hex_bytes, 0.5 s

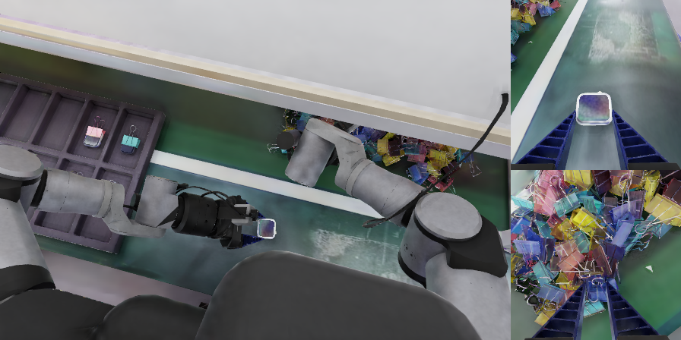R 200 832 361, 36 80 48, 63 17 -76, 29. L 16 838 128, 82 57 -6, -8 1 -100, 50. Camera 876, 0 95 32, 100 0 0

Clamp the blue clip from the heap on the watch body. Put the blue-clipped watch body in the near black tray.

7F07FE8A4800800800BFD8278107E27F87FD808EBC
